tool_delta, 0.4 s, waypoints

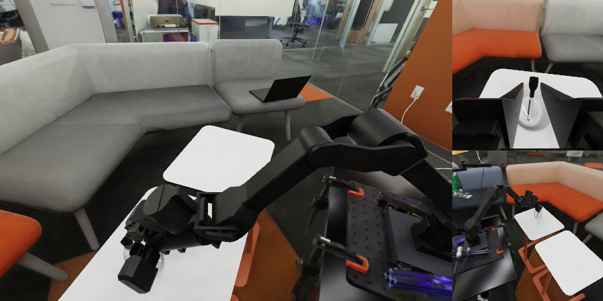R -173 454 265, -81 56 18, 19 -4 98, 28. Camera 574, 3 60 80, 100 -6 0

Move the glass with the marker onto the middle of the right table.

R496479499509476492501
